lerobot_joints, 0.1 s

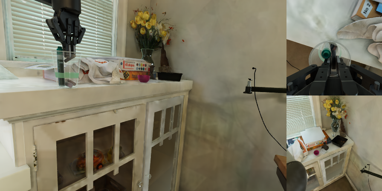R joints -179 -41 56 -106 -93 -5, 801 133 498, 1 -6 -100, 10 -99 6, 10. Camera 389 492 466, 40 -90 -17, -91 -42 6
{"j1.pos": -179.1, "j2.pos": -40.9, "j3.pos": 56.4, "j4.pos": -106.2, "j5.pos": -93.4, "j6.pos": -5.0, "grip.pos": 11}

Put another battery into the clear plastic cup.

{"j1.pos": -178.8, "j2.pos": -39.8, "j3.pos": 56.9, "j4.pos": -107.6, "j5.pos": -93.5, "j6.pos": -4.8, "grip.pos": 0}
